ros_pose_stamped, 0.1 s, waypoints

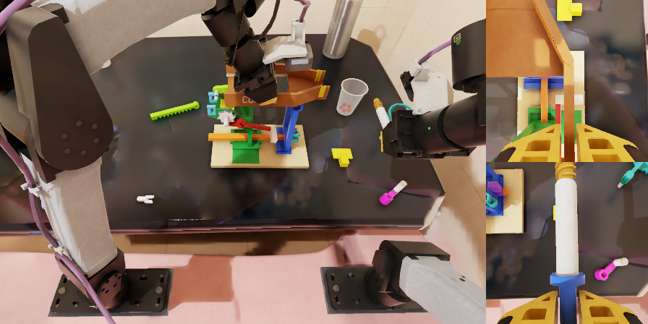R 198 -254 200, 51 1 -86, -1 -100 -2, 10. L 313 -49 204, 0 -49 -87, -100 1 -1, 6. Camera -81 11 547, 57 -1 -82, -1 -100 0
right_pose: {position: {x: 0.1983, y: -0.2537, z: 0.2000}, orientation: {x: -0.965, y: 0.009, z: -0.262, w: 0.006}}
right_gripper: {position: 0.0098}
left_pose: {position: {x: 0.3129, y: -0.0485, z: 0.2042}, orientation: {x: 0.679, y: -0.689, z: 0.181, w: 0.179}}
left_gripper: {position: 0.0059}

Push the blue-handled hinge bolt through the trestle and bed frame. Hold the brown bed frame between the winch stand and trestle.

right_pose: {position: {x: 0.2004, y: -0.2325, z: 0.2289}, orientation: {x: -0.955, y: 0.038, z: -0.283, w: 0.079}}
right_gripper: {position: 0.0000}
left_pose: {position: {x: 0.3134, y: -0.0480, z: 0.2033}, orientation: {x: 0.682, y: -0.688, z: 0.178, w: 0.174}}
left_gripper: {position: 0.0000}
